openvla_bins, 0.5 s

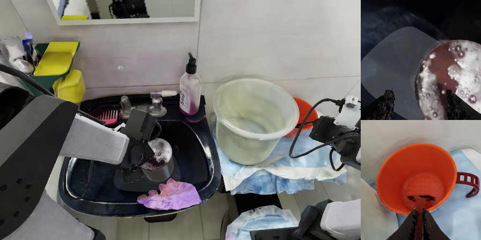R 404 10 634, 9 -30 95, 94 34 2, 7. L -138 115 659, -14 21 97, 79 -56 24, 49. Camera 667, 1 -62 -79

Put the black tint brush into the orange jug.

126 133 131 122 125 130 92 128 128 128 128 129 128 137
